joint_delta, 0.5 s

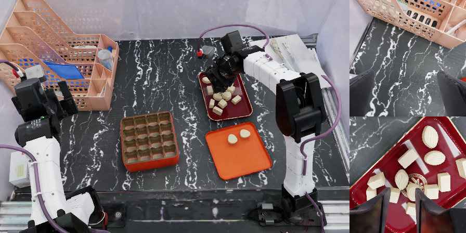R joints 20 118 95 -37 -16 -32, 450 -112 75, 35 41 -84, 82 -57 6, 36. L joints 21 51 51 -33 -3 -1, 265 412 213, 77 33 -54, 40 -92 0, 91. Camera -222 25 929, 53 2 -85, 0 -100 -3

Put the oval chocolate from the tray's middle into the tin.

R498522503502491499499 L500500500500500500501
